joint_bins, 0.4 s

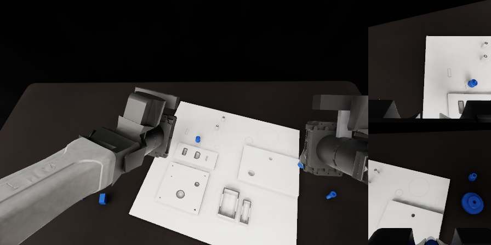R joints -9 92 66 -24 -2 -4, 397 -308 112, 65 -6 -75, -7 -100 2, 13. L joints -27 118 85 -12 -7 -6, 475 30 56, 68 -21 -70, -30 -95 -2, 31. Camera 175 -36 559, 59 0 -80, 0 -100 -1

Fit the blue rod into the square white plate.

154 128 131 116 130 131 0 135 120 113 135 125 125 103
